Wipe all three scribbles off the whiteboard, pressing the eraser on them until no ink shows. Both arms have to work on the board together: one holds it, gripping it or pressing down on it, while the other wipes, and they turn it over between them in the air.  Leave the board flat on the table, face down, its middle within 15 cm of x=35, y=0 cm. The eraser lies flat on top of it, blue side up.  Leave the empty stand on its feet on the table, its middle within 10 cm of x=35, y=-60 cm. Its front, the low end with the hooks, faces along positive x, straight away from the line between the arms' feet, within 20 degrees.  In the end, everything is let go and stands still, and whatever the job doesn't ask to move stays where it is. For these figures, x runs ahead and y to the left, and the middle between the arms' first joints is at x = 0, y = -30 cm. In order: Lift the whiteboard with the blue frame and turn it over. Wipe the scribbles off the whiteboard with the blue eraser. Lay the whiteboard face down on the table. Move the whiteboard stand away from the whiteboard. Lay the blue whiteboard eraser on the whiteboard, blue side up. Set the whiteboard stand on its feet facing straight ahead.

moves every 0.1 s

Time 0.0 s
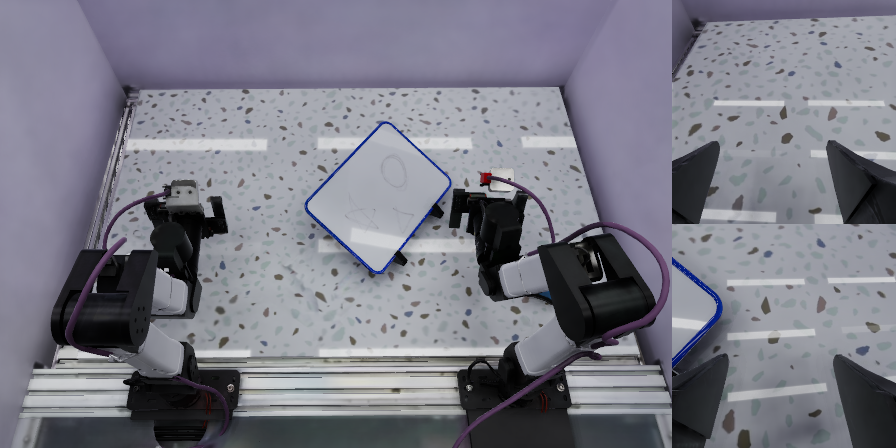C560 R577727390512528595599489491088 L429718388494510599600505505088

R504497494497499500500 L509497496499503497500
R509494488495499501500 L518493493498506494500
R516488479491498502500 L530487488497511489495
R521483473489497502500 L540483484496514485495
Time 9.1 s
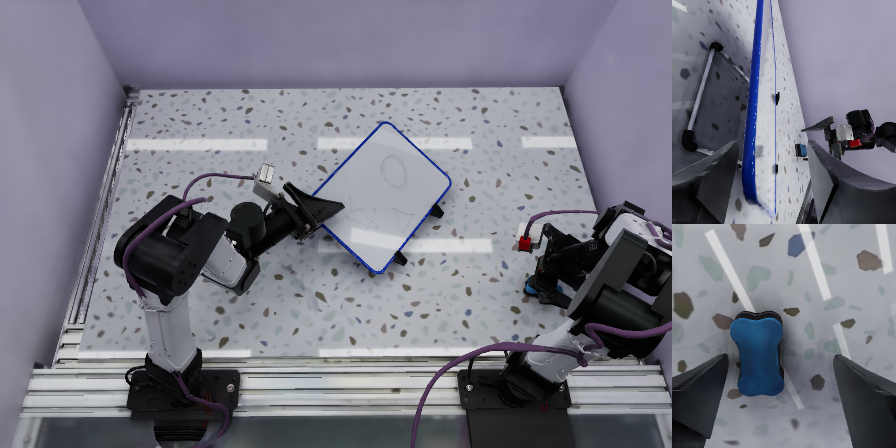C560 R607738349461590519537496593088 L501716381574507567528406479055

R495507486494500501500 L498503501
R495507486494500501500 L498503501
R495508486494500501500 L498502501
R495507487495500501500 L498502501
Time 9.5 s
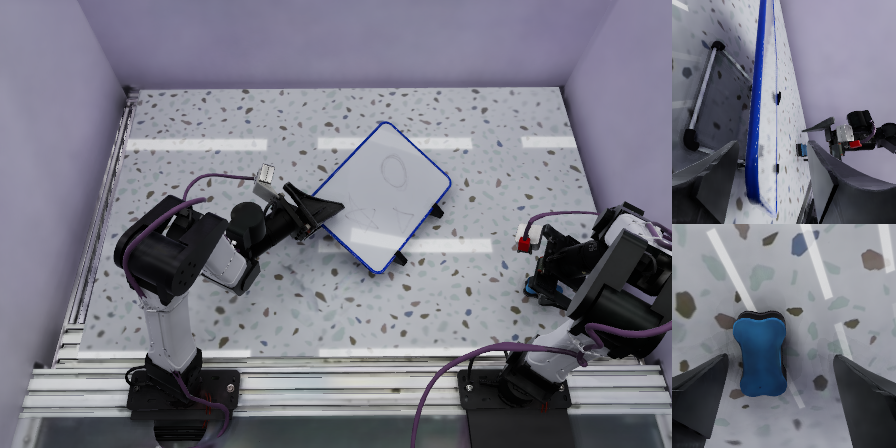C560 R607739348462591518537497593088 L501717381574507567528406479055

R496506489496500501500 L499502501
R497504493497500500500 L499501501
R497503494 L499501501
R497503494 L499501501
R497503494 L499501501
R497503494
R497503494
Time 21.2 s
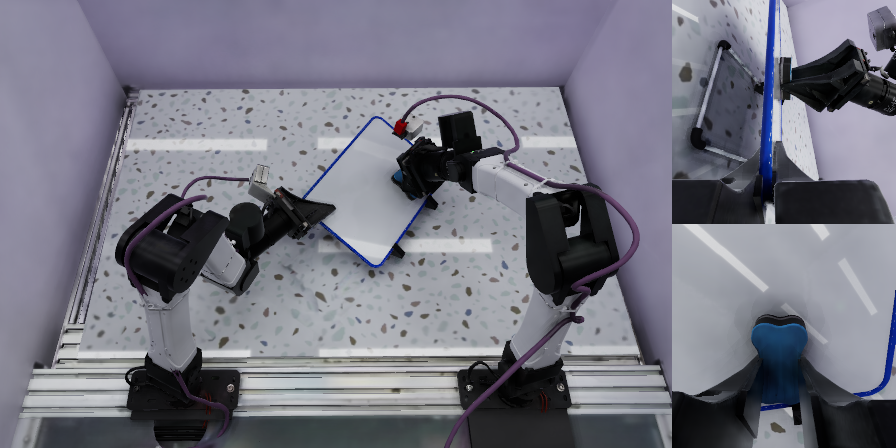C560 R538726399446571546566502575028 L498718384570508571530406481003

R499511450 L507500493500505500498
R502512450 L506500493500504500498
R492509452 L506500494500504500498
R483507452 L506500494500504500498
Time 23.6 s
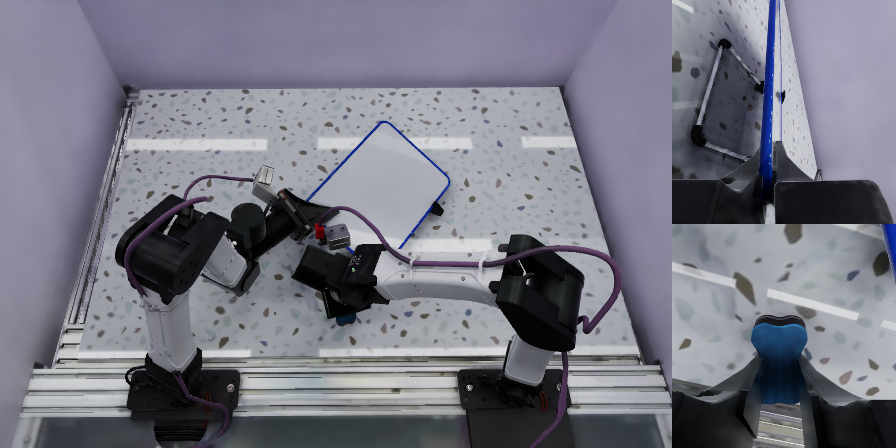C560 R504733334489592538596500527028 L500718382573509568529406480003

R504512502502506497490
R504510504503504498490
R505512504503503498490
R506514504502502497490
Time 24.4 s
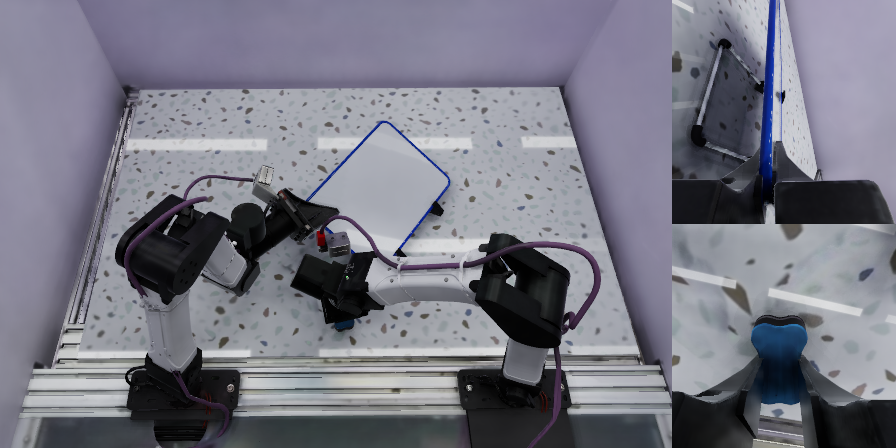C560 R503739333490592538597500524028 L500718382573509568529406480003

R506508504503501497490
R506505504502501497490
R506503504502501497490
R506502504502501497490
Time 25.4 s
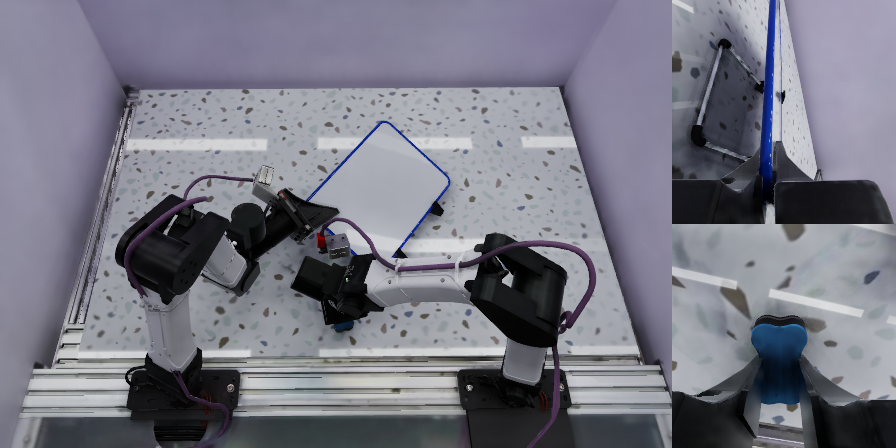C560 R503741334490592538597501524028 L500718382573509568529406480003

R507501503502501497490
R507501503502501497490
R507500504502501497490
R507500504502501497490
R507501503502501497490
R507501503502501497490
R507500503502501497490
R507501503502501497490
R507501503502501497490
R507501503502501497490
R507501503502501497490
R507501503502501497490
R507500503502501497490
R506500503502501497490
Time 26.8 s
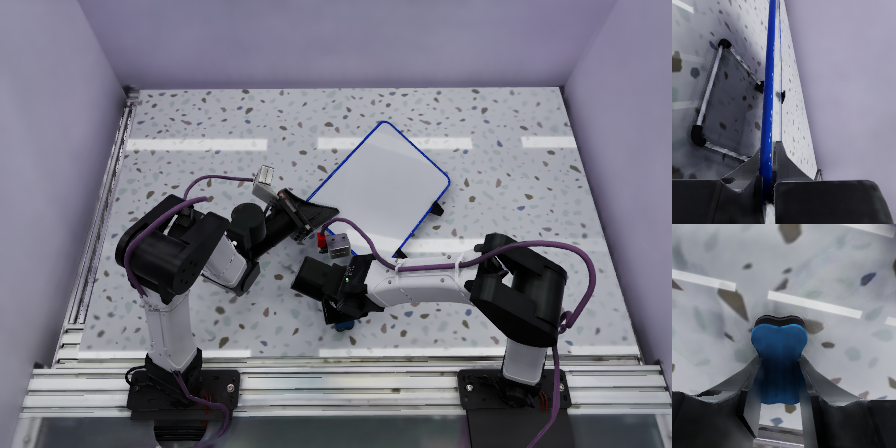C560 R503741334491591540597500524028 L500718382573509568529406480003

R506500502501501497490
R505500501
R505501500
R505501500
R505501500500500498540
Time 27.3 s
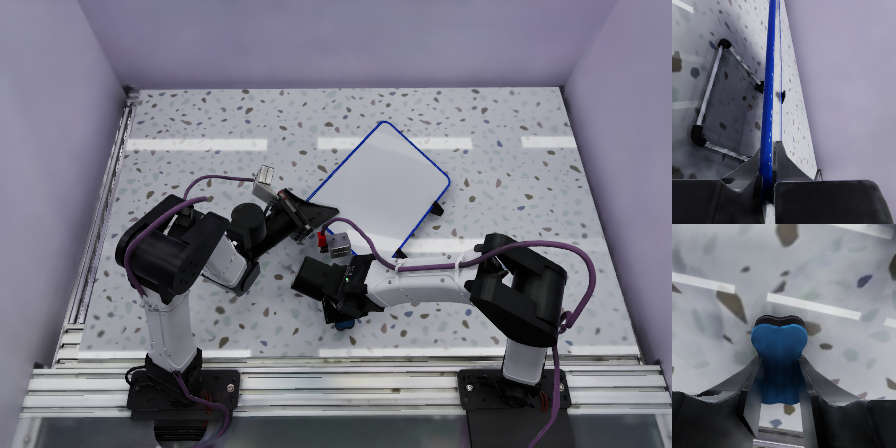C560 R503741335491591540597499523029 L500718382573509568529406480003

R505501500500500498540
R505501500500500498540
R504500500500500498507
R503500500
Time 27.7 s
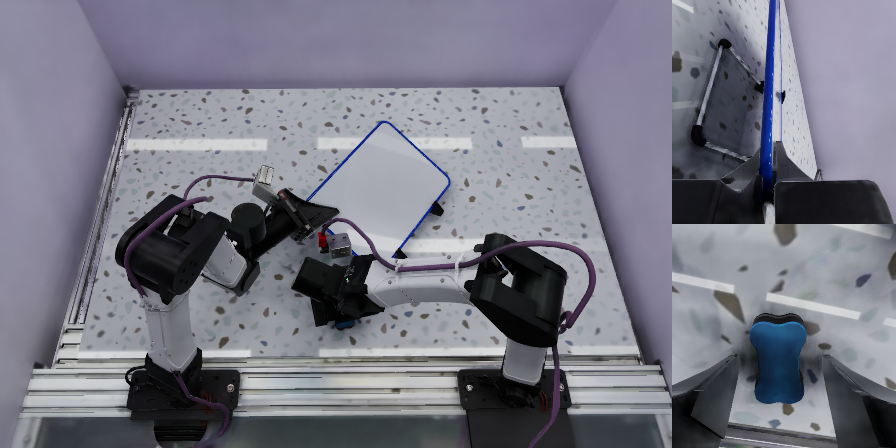C560 R504741334491591540597499523070 L500718382573509568529406480003

R503500500
R503500500
R503500500
R503486500500499499505 L500494500
R503472500500498499505 L501488500
R504458501501495501500 L498487502
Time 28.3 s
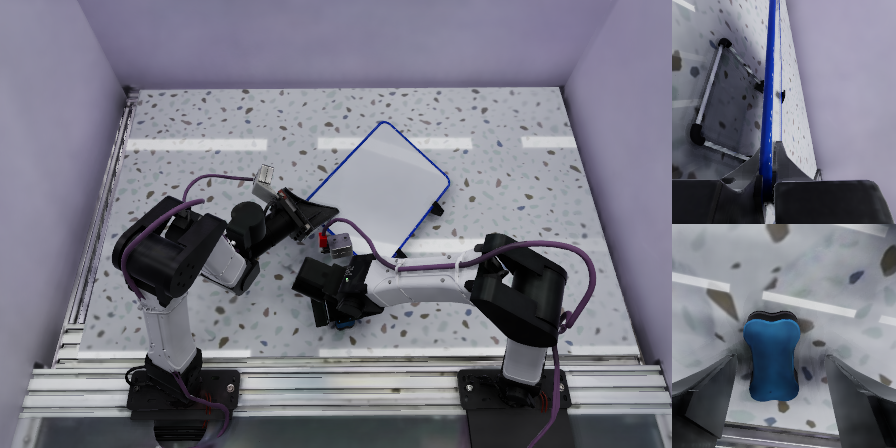C560 R505740334494591540597496523074 L500717381573510568530406482003

R502444503502493504500 L496487504
R500435505503491507500 L494488507
R499448503502492507500 L495490506
R505454505502488507500 L490485510503500498498
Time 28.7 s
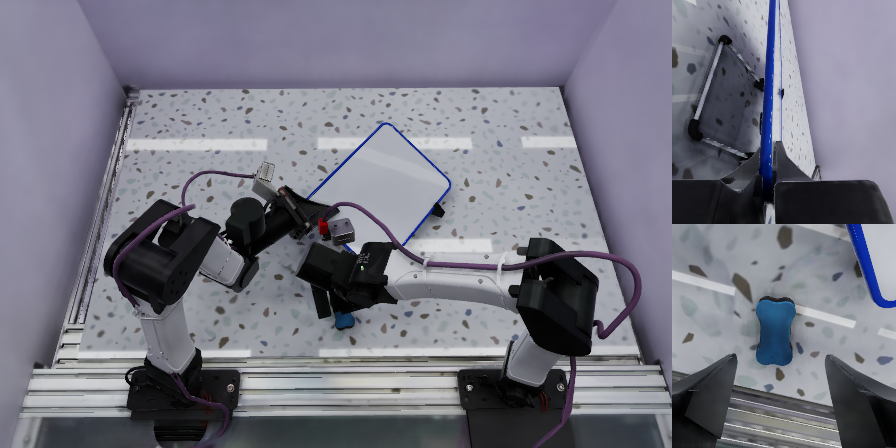C560 R505726335486589543595500530074 L500717381574512566531406483003

R511457507502485507500 L484479514504500498498
R512458507502484507500 L483476516504500498498
R515455507503480509500 L485459515507503499498
R518456506503477510500 L489446511508507501498
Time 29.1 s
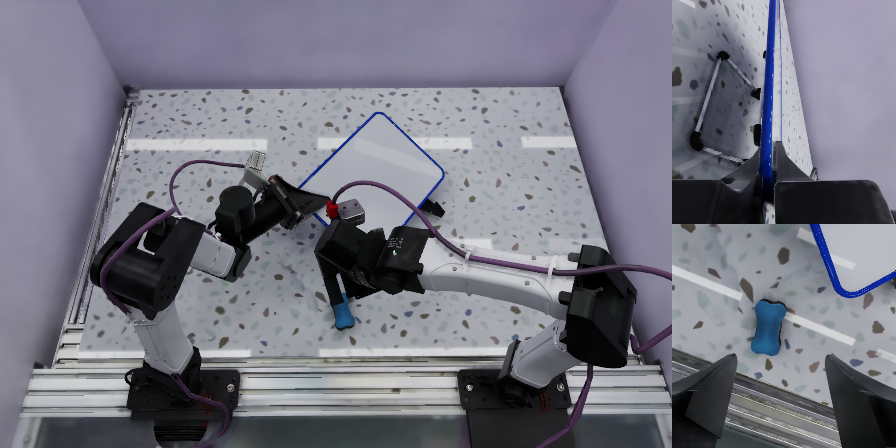C560 R509714338475586544591506541074 L496710385574510566530407481003

R521457507503473510500 L494439501511513504498
R520454508504472512500 L495438493513517506498
R517453506505470513500 L496458484512520508498
R516455504505469512500 L497479478510521510498
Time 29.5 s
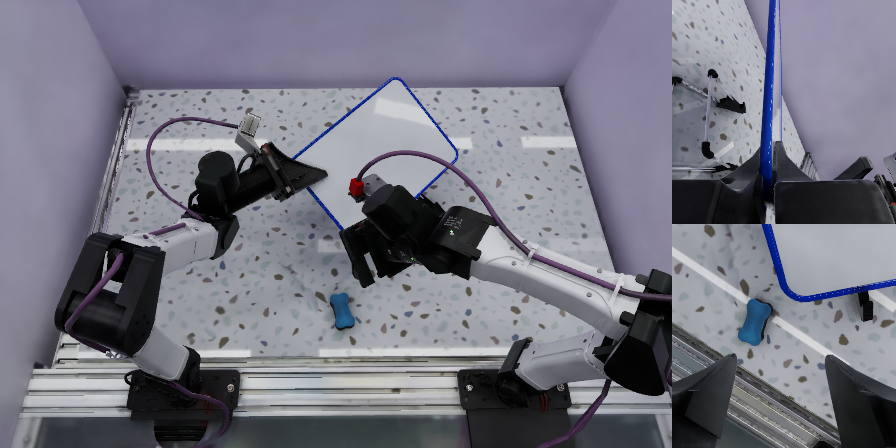C560 R517701344458581541581512558074 L495689384583503555529412461003

R509468499504474509500 L497498482505516509498
R507466499504473510500 L497502481505516509498
R505458500505472512500 L496497480508517508498
R503459500505476513500 L495492486509514506498
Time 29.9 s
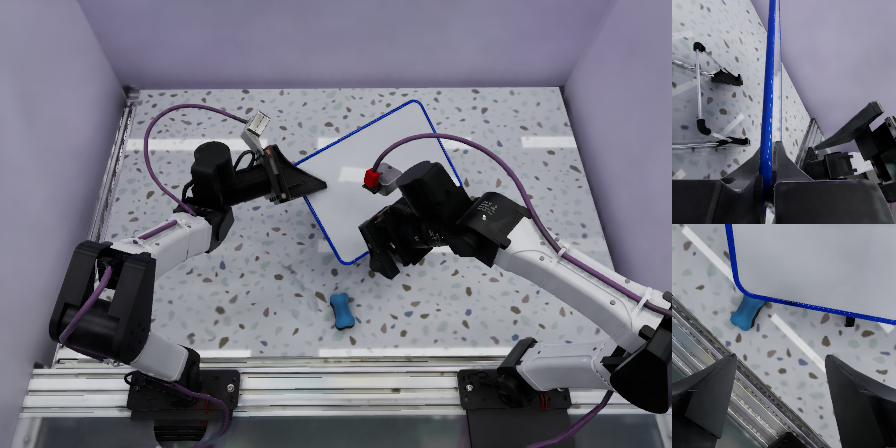C560 R523696346448579534569515571074 L496689378591508541529417453003

R505450503507476515500 L494487484512515506498
R505448499508473516500 L494488482512517507498
R502456497506476514500 L494492485509513506498
R505453500507475515500 L494494483509515506498
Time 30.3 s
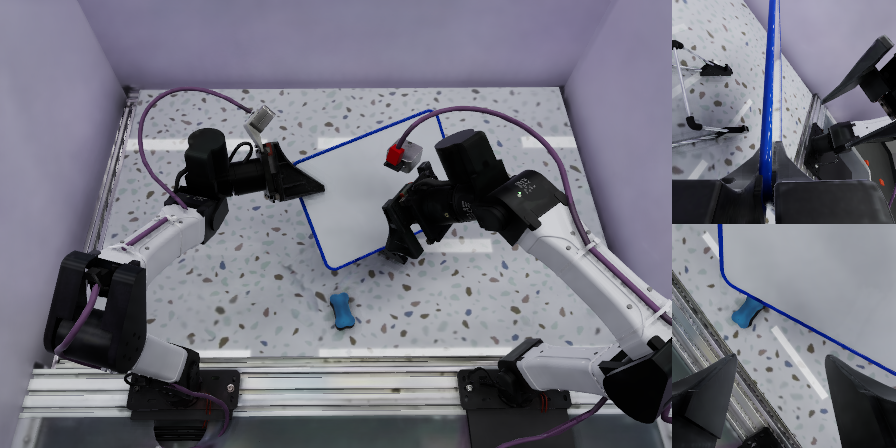C560 R527685350437572529556517581074 L495684373595509528525425439003

R506453497507472515500 L494496481510517507498
R503458496505475513500 L494499485507514506498
R505457499506475514500 L494498483508515506498
R504460494505473514500 L493501481508516506498
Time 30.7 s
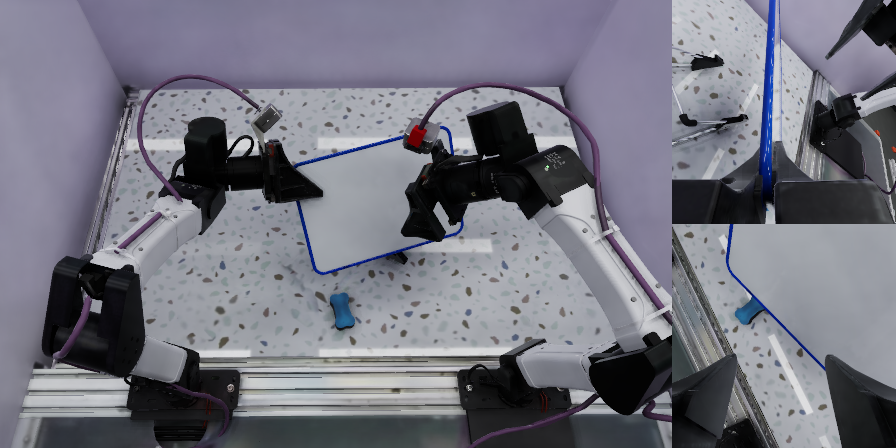C560 R531676353427566521541517590074 L495682369598513516521433429003

R503463493504475513500 L493502482506514506498
R500471492504481512500 L493502480508517506498
R494481486502485510500 L493505477508519507498
R493486486501489508500 L493506474508522508498
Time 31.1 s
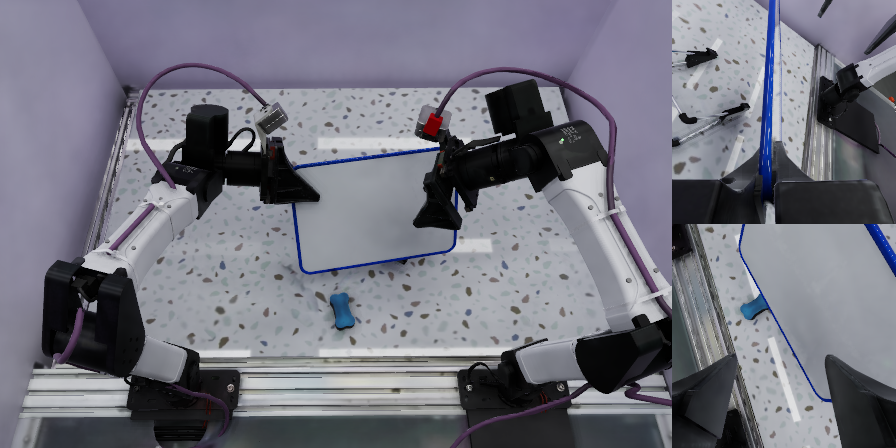C560 R534671354422562512528517594074 L494679365598519505515445418003

R492486489501492508500 L494509472507524509498
R493486492501493508500 L494516470504524509498
R492485494502494508500 L494519468501522509498
R493485494502494508500 L495517466498520507498
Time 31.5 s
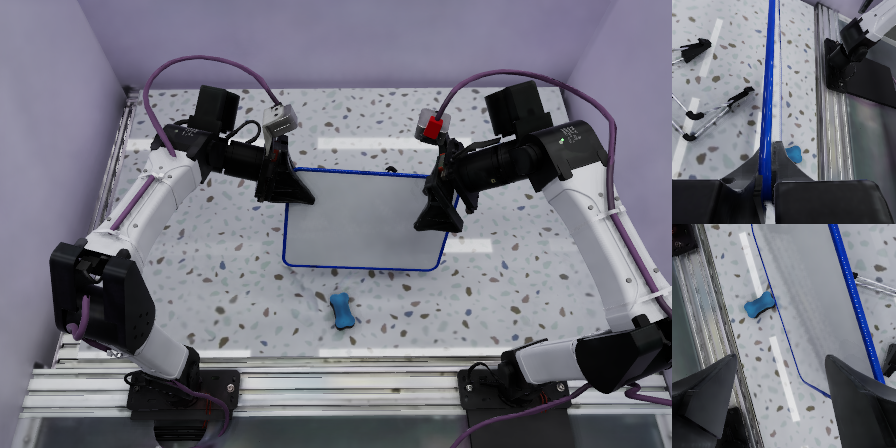C560 R534671353422562510526518595074 L493680362595530491504459409003

R493485495502495507500 L496513471496514504498
R493485495502495507500 L496510475496512503498
R493485495501495507500 L496509479496511504498
R493485497502496507500 L498507479497512504498
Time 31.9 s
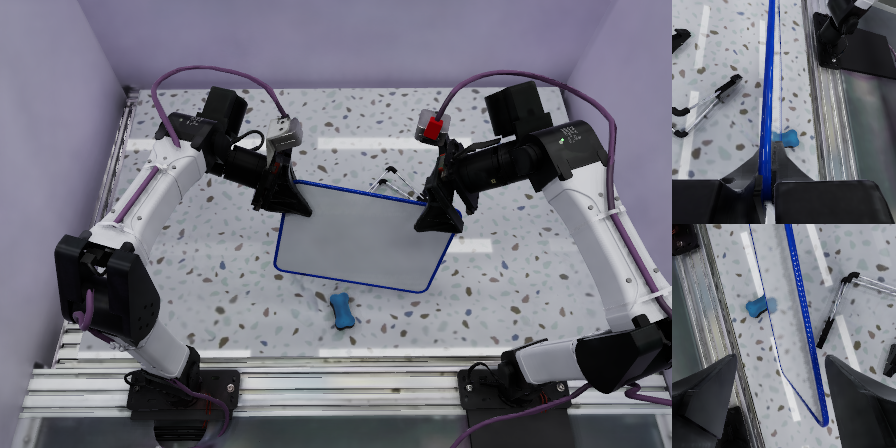C560 R534671352422562510526518595074 L492680357592535482495465407003

R493485496502495507500 L499507480497512505498
R493485496502496507500 L498509482494509504498
R493485496502496507500 L498508486492506503498
R493485496502496507500 L498508489490503501498
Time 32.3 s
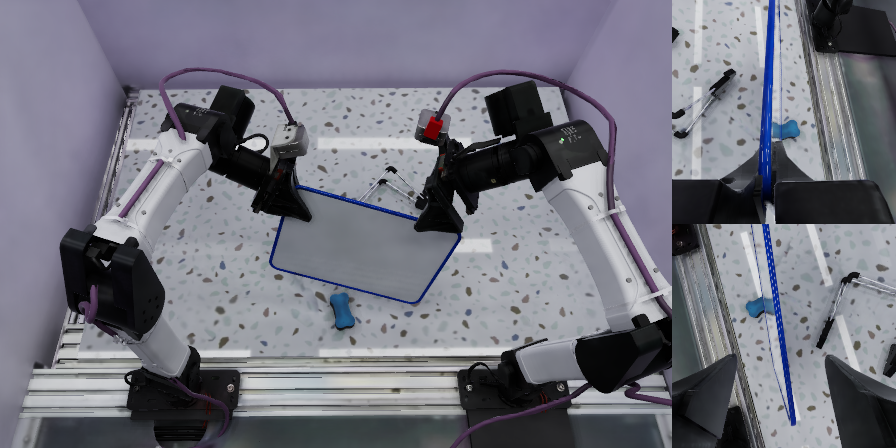C560 R534671352422562510526518595074 L492681354589539477489469405003

R493485496502496507500 L499507491490502501498
R493486496502496507500 L500506492490501500498
R493486497502496507500 L500505492489501500498
R494488497502496506500 L500505492489501500498
